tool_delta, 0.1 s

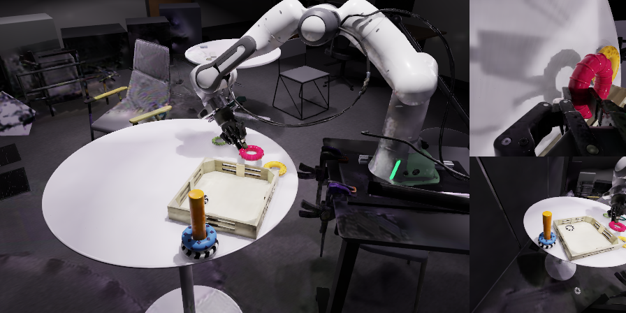R 28 686 1176, 52 75 -41, 59 -66 -47, 27. Camera 741, 0 53 85, 100 0 0

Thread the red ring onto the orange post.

R432564462497494505480
